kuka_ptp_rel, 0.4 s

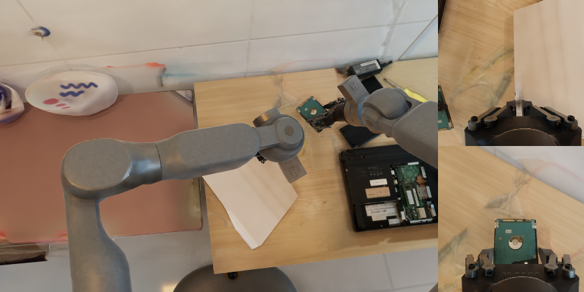R joints -126 -41 59 89 100 -23 -8, 565 -301 61, 35 23 -91, 55 -83 0, 68. L joints 146 86 -104 -86 0 16 67, 456 -140 97, 19 -10 -98, -37 92 -16, 9. Camera 186 36 1085, 29 -3 -96, -12 -99 0

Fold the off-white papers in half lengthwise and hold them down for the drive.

R: PTP_REL {A1 0.18, A2 -0.21, A3 -0.37, A4 0.01, A5 0.19, A6 0.19, A7 -0.03}
R: GRIP(27.2)
L: PTP_REL {A1 -1.73, A2 -11.92, A3 -2.37, A4 -17.08, A5 2.91, A6 9.68, A7 -3.55}
L: GRIP(0.0)
